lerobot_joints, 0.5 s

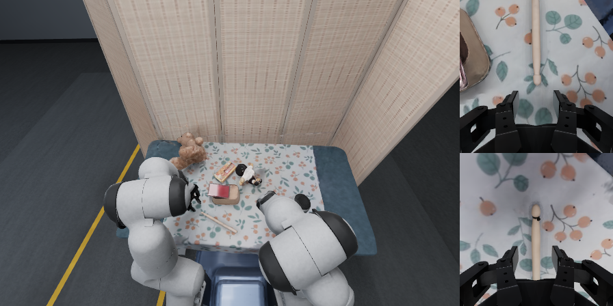R joints -46 -19 70 -173 80 161 55, 292 -225 69, 15 8 -99, -46 89 1, 44. L joints -12 9 19 -147 -34 135 110, 373 241 66, -21 -37 -90, -87 49 0, 44. Camera -118 16 1150, 63 3 -78, 1 -100 -2
{"right_j1.pos": -45.7, "right_j2.pos": -19.4, "right_j3.pos": 69.8, "right_j4.pos": -173.1, "right_j5.pos": 79.8, "right_j6.pos": 160.8, "right_j7.pos": 54.7, "right_grip.pos": 52, "left_j1.pos": -12.1, "left_j2.pos": 9.0, "left_j3.pos": 18.9, "left_j4.pos": -147.4, "left_j5.pos": -33.6, "left_j6.pos": 135.2, "left_j7.pos": 109.6, "left_grip.pos": 51}

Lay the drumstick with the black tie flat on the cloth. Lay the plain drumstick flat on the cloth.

{"right_j1.pos": -63.1, "right_j2.pos": -17.6, "right_j3.pos": 85.6, "right_j4.pos": -167.6, "right_j5.pos": 59.1, "right_j6.pos": 159.2, "right_j7.pos": 73.0, "right_grip.pos": 51, "left_j1.pos": -15.3, "left_j2.pos": 5.9, "left_j3.pos": 15.8, "left_j4.pos": -152.8, "left_j5.pos": -37.1, "left_j6.pos": 139.5, "left_j7.pos": 106.8, "left_grip.pos": 51}
